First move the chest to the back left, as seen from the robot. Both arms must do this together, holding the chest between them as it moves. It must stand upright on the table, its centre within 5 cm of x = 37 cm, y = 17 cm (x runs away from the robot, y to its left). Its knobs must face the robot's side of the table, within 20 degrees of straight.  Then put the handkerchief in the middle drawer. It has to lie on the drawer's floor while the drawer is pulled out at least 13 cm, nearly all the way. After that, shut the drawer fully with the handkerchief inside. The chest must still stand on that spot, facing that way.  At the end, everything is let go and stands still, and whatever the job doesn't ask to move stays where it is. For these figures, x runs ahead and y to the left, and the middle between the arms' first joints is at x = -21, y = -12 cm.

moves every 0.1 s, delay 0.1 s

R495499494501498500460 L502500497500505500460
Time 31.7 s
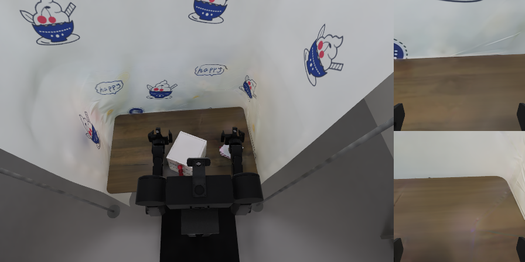C563 R557805409496540592600500504099e572814292 L445802407497536593600501503099e435813291

R489499486502496500460 L505500494499510501460
R484499476502495500460 L501499489498514503460
R477498469502493501460 L502500485498517503460
R475495468503492501460 L500500484498517504460
R475494469503492502467 L502501484498517503466
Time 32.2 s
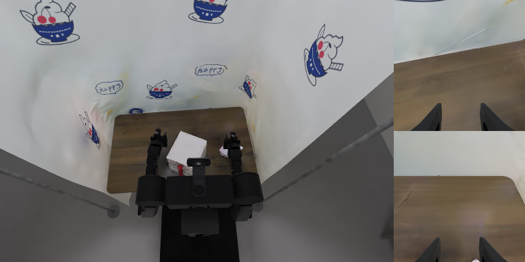C563 R553805401491536593600500510024e572813284 L449801404519538590598501479024e424810289

R475495469503492502486 L502500485498518503485
R475495469503492502500 L502502485497518503500
R475495469503492501500 L500504487497517504500
R476494469503492501500 L501505487497517503500
R476495469503492501500 L501505488497517503500
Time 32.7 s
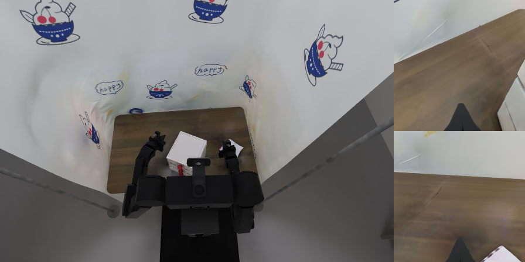C563 R543804389480530593598501521000e572811272 L452799396545541579586503449000e407802287

R477495469503492501500 L501504489497518503500
R476495468503492501500 L503502490498518503500
R477495468503492500500 L501502492498517504500
R477496468502492501500 L503503490497518503500
R478495469503492501500 L502503491497518503500
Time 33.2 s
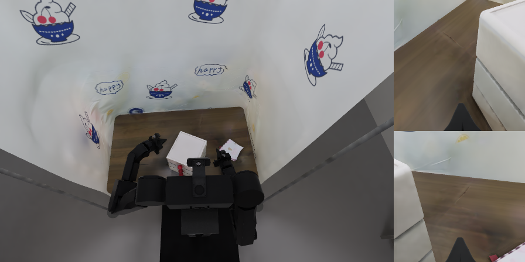C563 R531802373467524591594502534000e573805258 L455798388570545556562503421000e393791292

R479495471503493500500 L501504492497516502500
R482497474502494500500 L500504494498513502500
R485496479501494501500 L501504495498510502500
R491497486500496500500 L500502498498506501500
R493496488501497500500 L500502499499505501500
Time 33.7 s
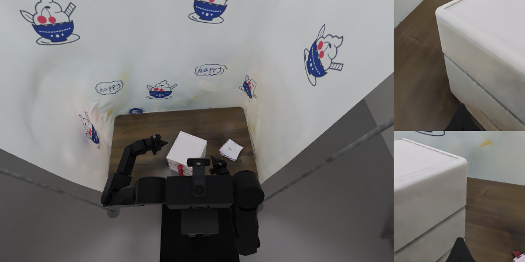C563 R523801363459519589591501542000e573801249 L457798383580548536540502409000e386784299

R492497488501497500500 L500503498499505502500
R491498487500496500500 L500502498499505501500
R493497488501497500500 L500501498499505501500
R494497489 L499502499499504501500
R494498489500497500500 L500502499499504502500
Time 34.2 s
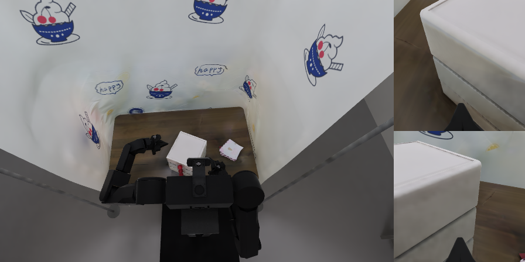C563 R521800359456517588589500545000e574799247 L458798381583548528531502405000e384781303

R493497490500497501500 L500502499499504501500
R494496491 L500502499499504501500
R496498492 L499502501
R498498494 L498502502
R499497496 L498502502
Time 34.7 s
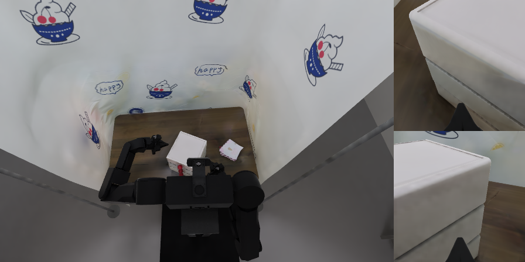C563 R519800357455517587589500546000e574798245 L458798381584549523525501403000e384780305

R498497496 L499502501
R498497496 L499502501
R499497496
R499498497
R499500498
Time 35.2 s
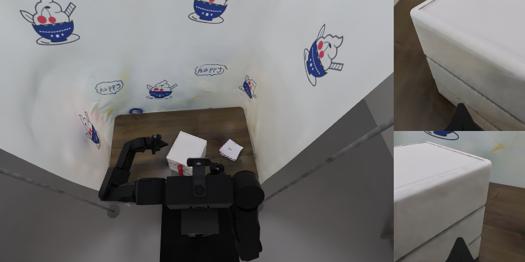C563 R519799356454517587589500546000e574797244 L458799381584549522526501403000e383780305

hold
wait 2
R489501503 L507502496
R479503507 L513503492
R475502511 L520502488
R477503515 L526502484
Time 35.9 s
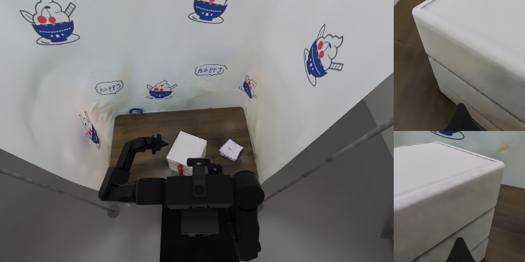C563 R514799356453517587588499548000e572798245 L459799381583551524527501404000e384780305

R483503510500498501500 L525501482500504497500
R486502505500497501500e501508513 L522498481501505496500
R488501503501497501500 L519497482501505496500
R486500503502495501500 L520496481501507496500
R488493504502496501500 L520489483501507495500
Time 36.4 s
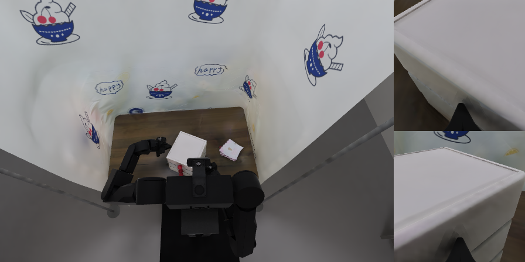C563 R508798358452516586587500549000e568802249 L465799377584549522524502403000e385782304

R488484505503497502500 L521482483502507495500
R486477507503496503500 L519476486502506495500
R484474510503495503500e497513524 L516470489504506495500
R478470518505494504500e495519536 L511469496505504495500
R475469523506493504500 L507473501504503495500
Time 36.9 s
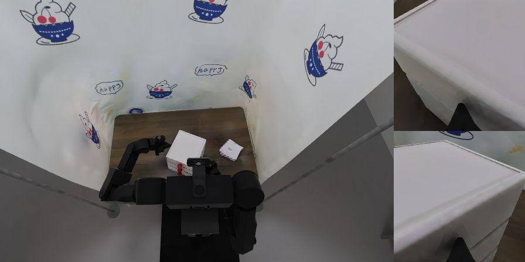C563 R507797360450520584586499551000e568804254 L464795378584550522525501403000e384780305

R471472529506491504500 L503478506503502494500
R467477532505490504500 L500484510503500494500
R469482527505492504500 L503489506502501495500
R468487526504491504500e493513549 L504490507502501495500
R465490527502489504500e495511554 L502489511503501495500
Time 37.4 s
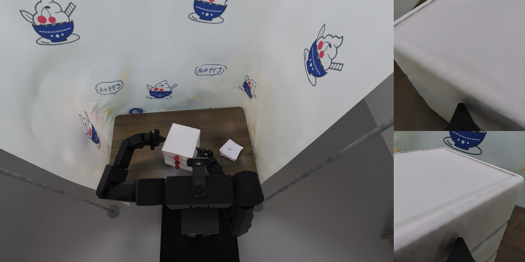C563 R501791373443516580581498558000e567812274 L456791387582549529532502405000e382776308

R466490527503489502500 L503489510503501495500
R465491526503490502500 L504488511503501495500
R463492526502489503500 L503489513503501495500
R463491526502490503500e491502551 L503488513504500495500
R462488526502490503500e491499553 L504487514504500495500
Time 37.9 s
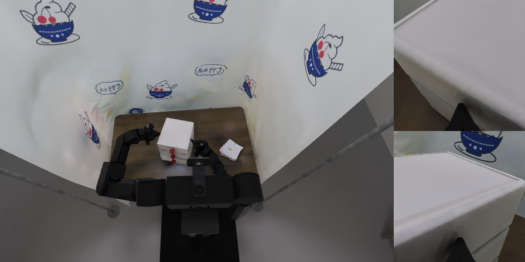C563 R492790387435516574575498566000e566815294 L446791397579550536541501409000e381775311

R460489525502488503500 L504488515504500495500
R462488523503489502500 L506488514504501495500
R462489523502489502500 L507488514504501495500
R459487524501488503500 L506488518504500495500
R460484523502490503500 L508487518504500494500
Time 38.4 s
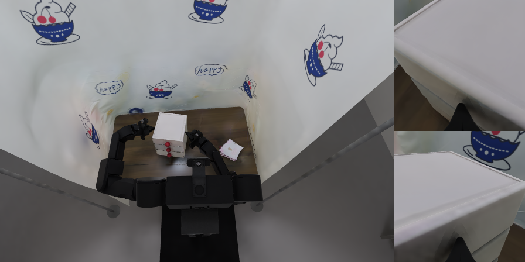C563 R484790398428516567568498574000e565814311 L438790405576550542548502412000e381773314

R460483524503490504500e488486549 L509486519504501494500
R458483522502488504500e490483551 L508488520504501495500
R459486521503489501500 L511489519504501494500
R461485521503490502500 L514489519504501494500
R457485521501488503500 L512490521504501495500
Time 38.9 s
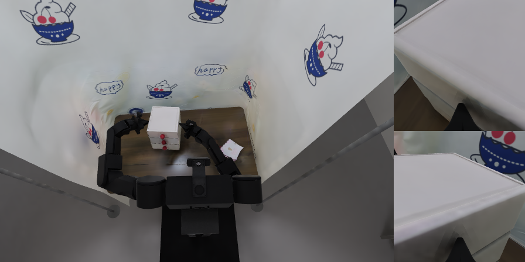C563 R474789414420515558558497581000e563807334 L427789416571550550557503418000e382771320

R455482519502488503500e483476546 L511488521504501494500
R454478519503489504500e481472547 L512486523505500494500
R452480517502488503500 L513489524504500495500
R457481513502489502500 L518489519504502494500
R455480510502490503500 L519488519505503494500
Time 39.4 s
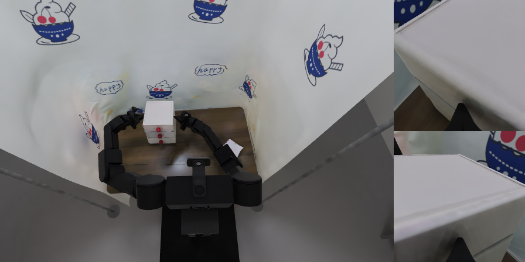C563 R464789427414515549549498587000e560797351 L417789427566550557564502424000e383770326

R454481508502489504500 L520490519505503495500
R455484504501490504500e478471531 L523494518504503494500
R459484499502491504500e480475526 L527496513505505494500
R464487490503491502500 L533498508505506494500
R469489488502493503500 L538499505504507494500
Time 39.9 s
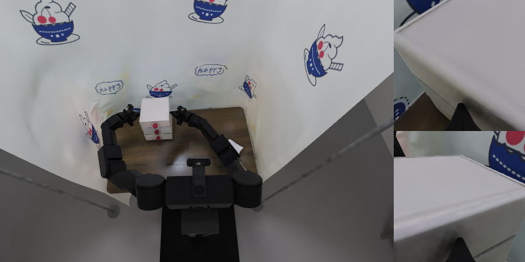C563 R458792435411514543543499590000e556787362 L411792433562550560569503427000e385768330

R468486486503494504500 L538497504505507494500
R467484485503494504500 L537498503505507494500
R470489485502494503500e488492507 L534502501503506495500
R473497486500495502500e490493506 L530508499501506496500
R483502491500496499500 L523510498500504497500
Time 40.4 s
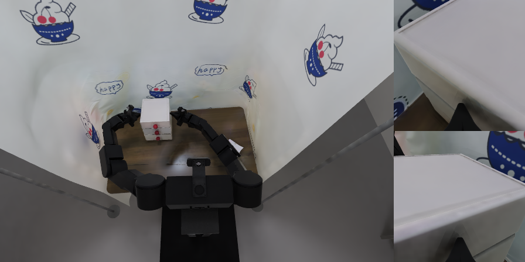C563 R457796435411513543543500590000e556786362 L410795433562549561569502428000e386770331

R493505498499500498500 L516509499499501497500
R501504504499502498500 L509505501500500498500
R506504507499503499500 L503503502500499499500
R509503508 L498503501500498499500
R511501506 L495504500
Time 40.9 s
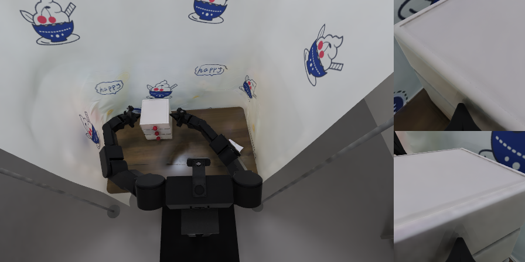C563 R457798435411516543543499590000e557786363 L410797433561550562571501429000e386770331

R514501506 L493504499
R514500505 L491504499
R510499503 L490500500
R507496501e509497502 L490498501
R508496502e509497502 L491500501
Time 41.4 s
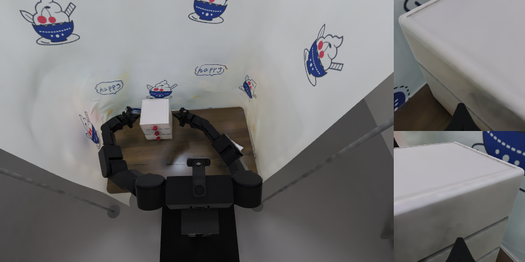C563 R462799436412517544544500590000e560786363 L407798433561549562571500430000e385769331

R509498501 L492500500
R506496503 L493500500
R501494502 L495500500
R500495502
R500495502
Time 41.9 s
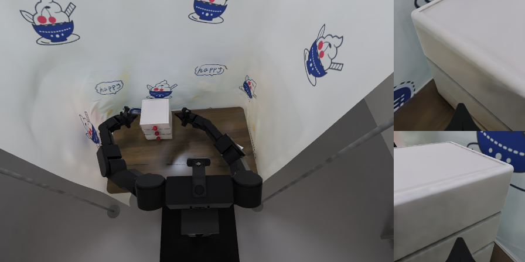C563 R465799437412517544545500589000e563785363 L404798433561549562571500430000e385768332

R500495502
R500496502
R499497501
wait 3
R507500494499505499540 L497502496500499500540
R515500487499510498540 L493504491501497499540
R523502474499512500537 L489508484502495498540
R528506471498514499517 L489511477502495498522
R521500477499510499505 L494508481501497499510
